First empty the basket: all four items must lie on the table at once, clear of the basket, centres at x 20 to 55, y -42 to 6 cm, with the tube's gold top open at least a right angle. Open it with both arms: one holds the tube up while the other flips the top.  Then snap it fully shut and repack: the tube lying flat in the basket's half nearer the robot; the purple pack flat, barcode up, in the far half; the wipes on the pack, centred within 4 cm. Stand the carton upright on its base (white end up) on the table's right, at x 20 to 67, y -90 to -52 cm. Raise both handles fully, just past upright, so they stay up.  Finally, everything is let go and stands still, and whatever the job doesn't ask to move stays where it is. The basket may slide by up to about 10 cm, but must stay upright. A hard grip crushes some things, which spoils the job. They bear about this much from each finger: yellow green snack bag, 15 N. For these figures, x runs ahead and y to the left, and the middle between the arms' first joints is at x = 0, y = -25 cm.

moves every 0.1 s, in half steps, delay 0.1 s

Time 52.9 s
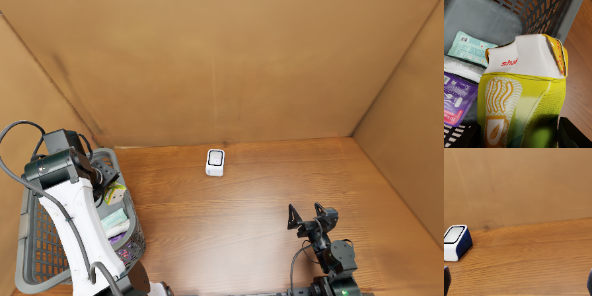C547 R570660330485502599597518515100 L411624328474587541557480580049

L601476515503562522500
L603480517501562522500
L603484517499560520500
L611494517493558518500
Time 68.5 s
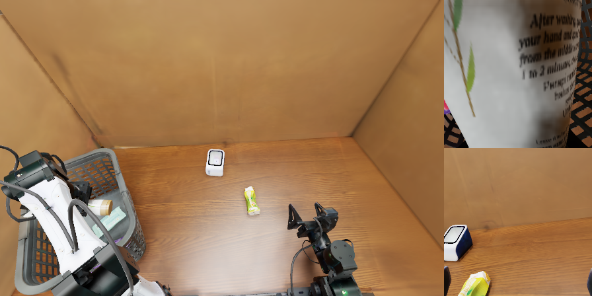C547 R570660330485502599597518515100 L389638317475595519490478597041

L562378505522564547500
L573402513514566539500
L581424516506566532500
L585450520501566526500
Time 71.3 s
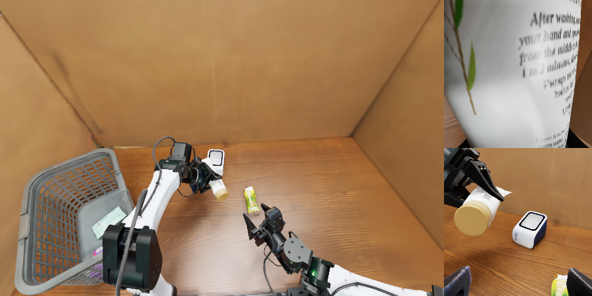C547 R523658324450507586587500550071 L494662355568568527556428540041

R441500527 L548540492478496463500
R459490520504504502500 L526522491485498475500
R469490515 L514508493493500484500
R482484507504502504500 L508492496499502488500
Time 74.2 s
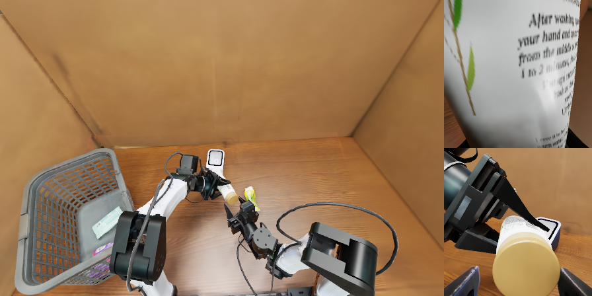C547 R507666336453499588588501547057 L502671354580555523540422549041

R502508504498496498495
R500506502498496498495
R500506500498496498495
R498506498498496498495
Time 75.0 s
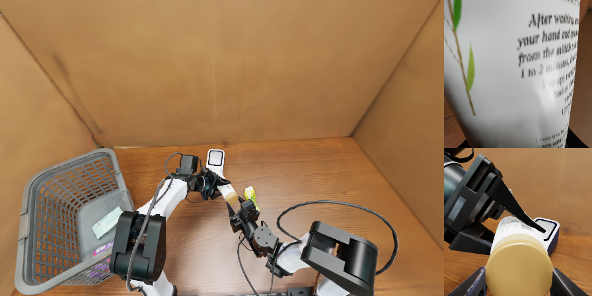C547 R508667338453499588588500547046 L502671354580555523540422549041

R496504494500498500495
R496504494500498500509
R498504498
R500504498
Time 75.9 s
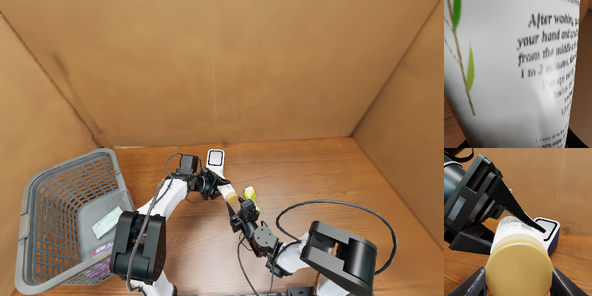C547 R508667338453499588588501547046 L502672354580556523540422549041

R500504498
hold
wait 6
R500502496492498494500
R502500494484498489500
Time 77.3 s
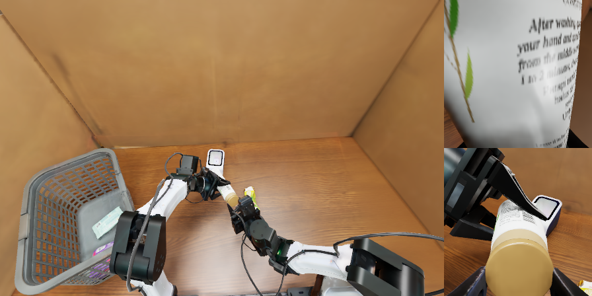C547 R509667336453524585587497549046 L502672354579556523541422547041

R502474494443502481500 L504496500
R500472496443504481500 L502496502
R498472498447504485500 L500496502
R494474502451504488500
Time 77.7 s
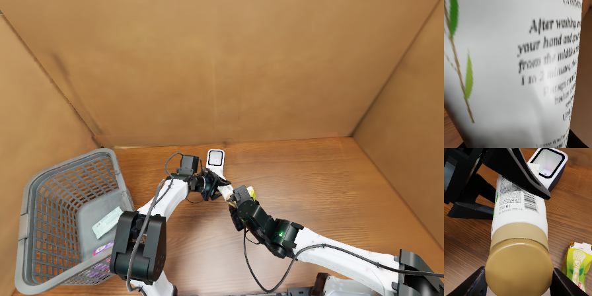C547 R510666334463559571587495550046 L502672353580555522540422549041

R490478504466504496500 L498500504
R488478503482502503500 L498500504
R492482504492502506514 L498500504
R494482504498504506514 L498500504
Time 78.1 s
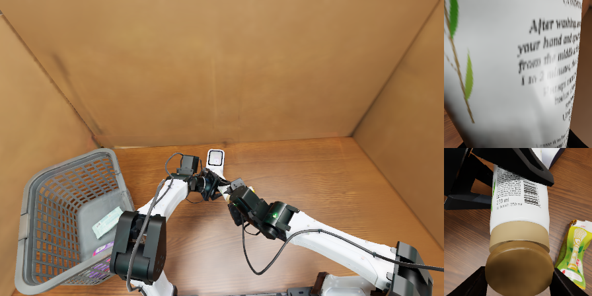C547 R510665333468575558587498550049 L502671353581555522539423550041

R496474510502504508507 L498500504
R501466516508508506500 L496502502
R501466516508506506500 L496502502
R499466514508506504500 L496502502
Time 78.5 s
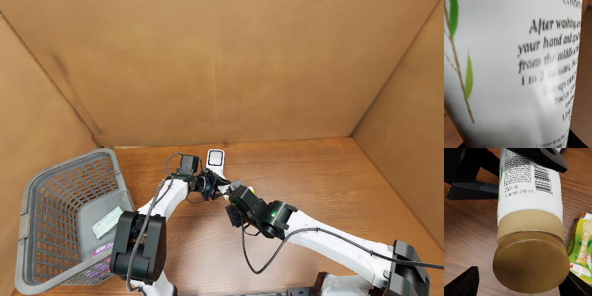C547 R510667332467577555586500551059 L503671354581554522539422550041

R499478512520504511500 L498504502
R500492508529504515500 L498506502
R512516499539504518500 L498508500
R525546485541504512500 L500506500
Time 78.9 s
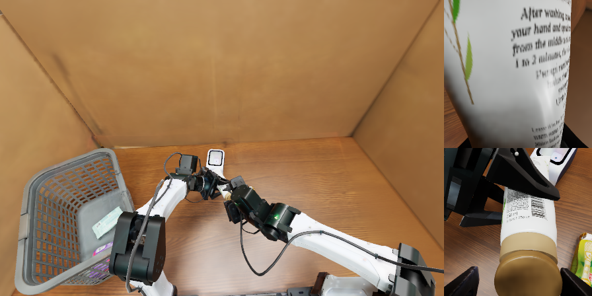C547 R507662335460565564587505549059 L502671354581554523539422549040

R527560481542502510500 L500506500
R529568479542502506500 L500504500
R529570477536504500500
R529574477530504495500
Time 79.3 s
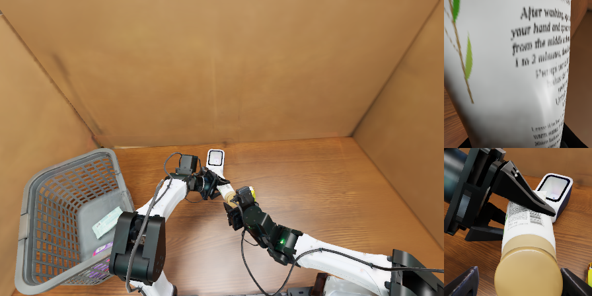C547 R507663335451536580587509549059 L501671354580555523540422548040

R527568485517504487500
R527566485503502478500
R524546491501504480500
R522534493501504484500
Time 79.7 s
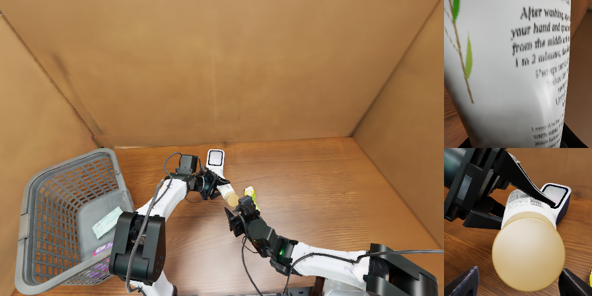C547 R507668333450526583586506550059 L501671354580555523540422548040

R522536493501504486500
R522534493501504486500
R516528495500504490500
R510516498500502494500
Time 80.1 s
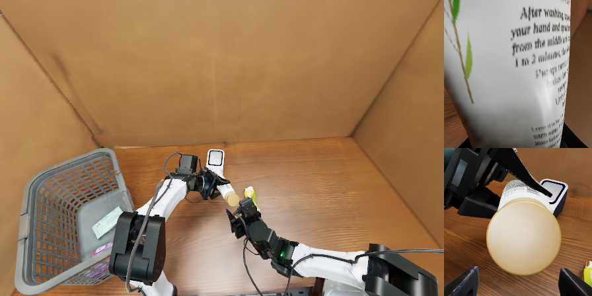C547 R509670332452528583587502550059 L501671354580555523540422549040

R506510500
R502504500
hold
hold
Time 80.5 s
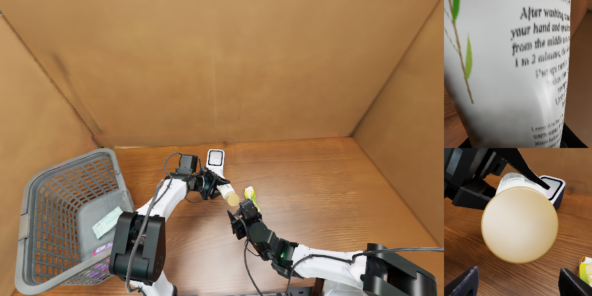C547 R510672332453529583587500549059 L501671354580555523540422549040

R502502500500500500460
R500500500500500500460
R500500500498500500478
hold
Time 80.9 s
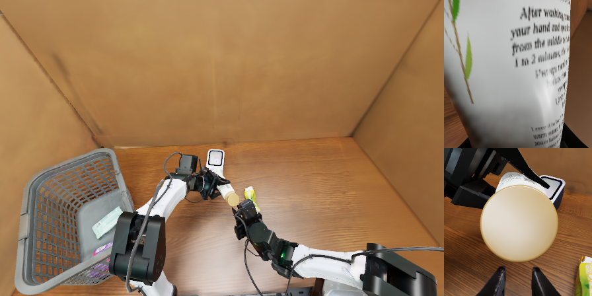C547 R510672332453529583587500549019 L501671354580555523540422549040

hold
hold
hold
R498496502
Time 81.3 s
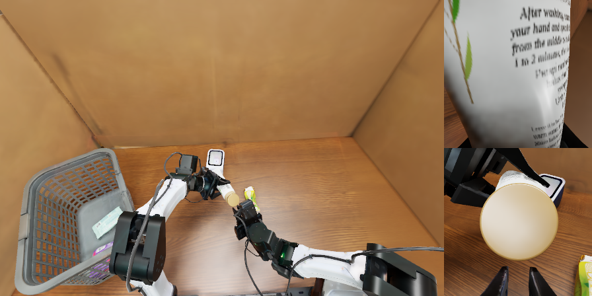C547 R510672332453530583587500549016 L501671354580555523540422549040

R498494500506500504500
R498494500510500506500
R502490498518502509500
R508494494522502507500
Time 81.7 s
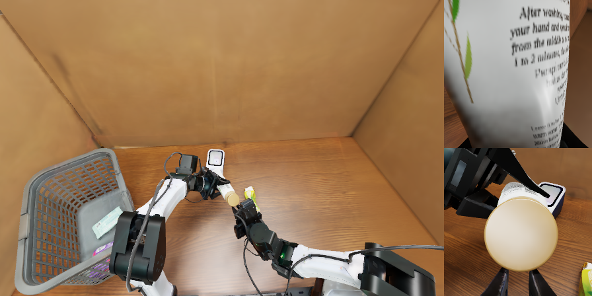C547 R510670332452524584587503549016 L501671354580555523539422549040

R508476496522502505500
R508464500518504501500 L500504498
R504450504514504501500 L500504498
R502434508514504505500 L500504498
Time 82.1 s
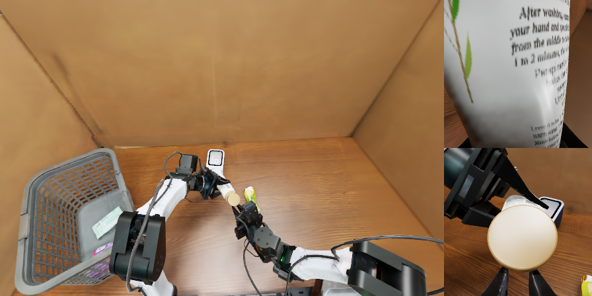C547 R510667332451515586587501550016 L502671355580555523539422549040

R497434512512502507500 L500504498
R491438518510502506500 L500504498
R491454514508502506500 L500504498
R496464510506502506500 L500504498
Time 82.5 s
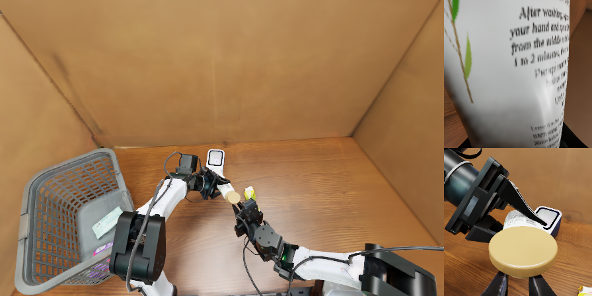C547 R509662332451512586587500550016 L502671355580555523539422549040

R498470508506502506500 L500504498
R498470508506502506500 L498504498
R498470508506502506500 L498504498
R498470508506502506500 L498504498
R500474508504502504500 L498504498
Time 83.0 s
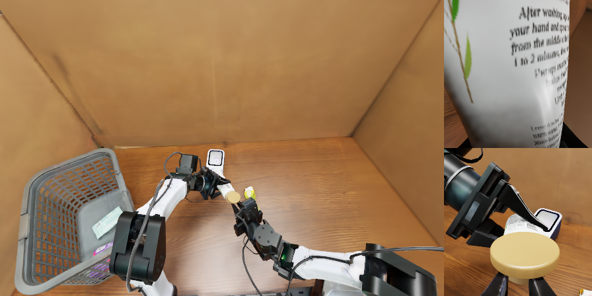C547 R509661333451511586587500550016 L502671354580555523539422549040

R502482506 L498504498
R502490502 L498504498
L498504498
L498504498
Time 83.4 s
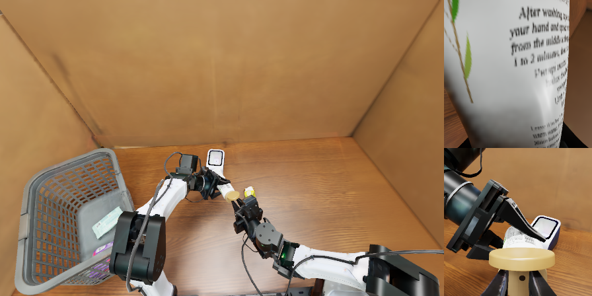C547 R509658334451509587587501549016 L502671355580555523539422548040

L500504498
R500496502
R500490504
R502484506
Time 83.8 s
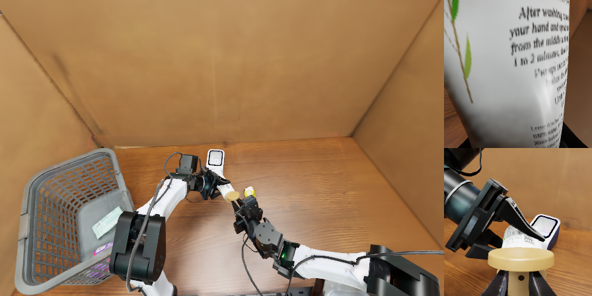C547 R509658334451510587587500549016 L501671354580555523540422549040

R502480506
R500484504
R496492500
R494498498
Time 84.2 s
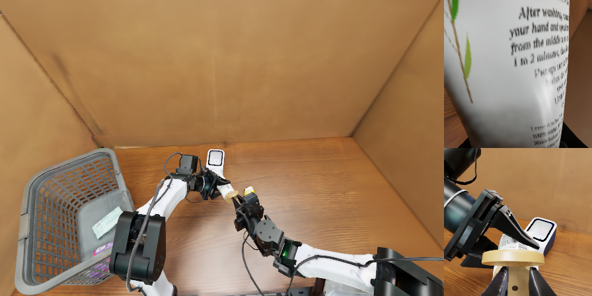C547 R510655335453509588588500547016 L501671354580555523540422549040

R494502498
R494502498
R494502498
R496502498
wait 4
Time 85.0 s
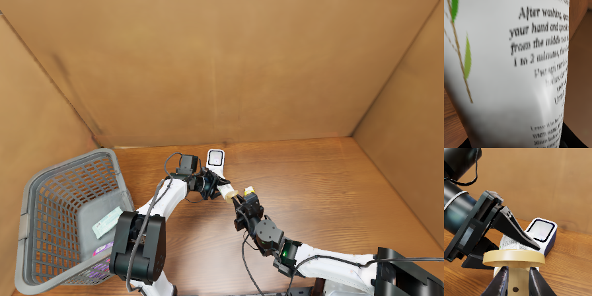C547 R510655335452509587588500548016 L501671354580555523540422549040

hold
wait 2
R504500492
R511500482
R530498459496498498500
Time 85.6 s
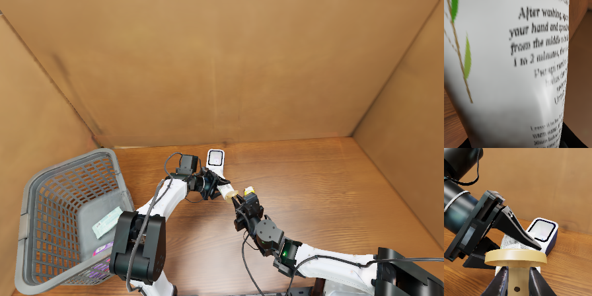C547 R510655335452509587588501548016 L502671354580555523540422549040

R549500440492498494500
R567504443481494487500 L500508496500502506500
R580508460469494481500 L498514492499504512500
R575500478463492482500 L499534484499510528500
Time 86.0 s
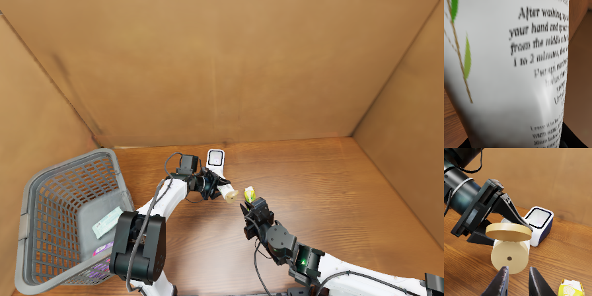C547 R519656327452522585586494551016 L502672354580556522540423550040

R561472489462488490500 L497548482502516540500
R548466492462484492494 L497554488510522549500
R545476488459478488494 L494550496515524555500
R537484486463474486500 L490550498515524557500
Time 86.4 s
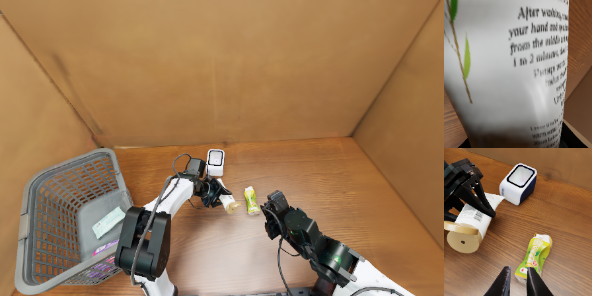C547 R535655326458548577586495550012 L503682347569572511558437551040

R529486485467472486500 L488554497515524559500
R519490487473472487500 L484566497513524559500
R513494489477474487500 L484574497513524559500
R502494492484478491500 L484574507512516543500
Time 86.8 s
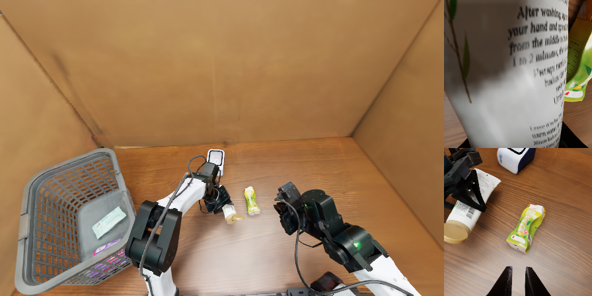C547 R544652324459567562583499556011 L503694342547588503580456541040

R498496496490484496500 L483570515511510527500
R494498496496488498500 L481556517509504514500
R494502498498492500500 L482548501501502512500
R494504498498494500500 L486530499502502508500
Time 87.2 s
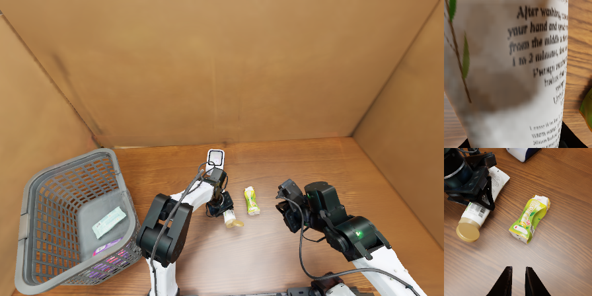C547 R545652324458571556579499561011 L503705343536593505587464535040

R496504498 L490516504502502506500
R496504498 L490510502
R498504500 L490508502
R498504500 L490508502
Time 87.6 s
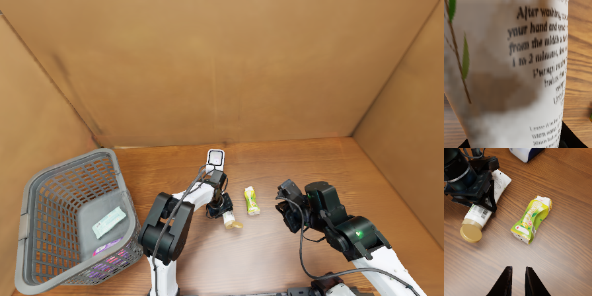C547 R545652324457571555578499562011 L502707343535593505587465535040

L490508502
L492508502
L492506502
L494504502
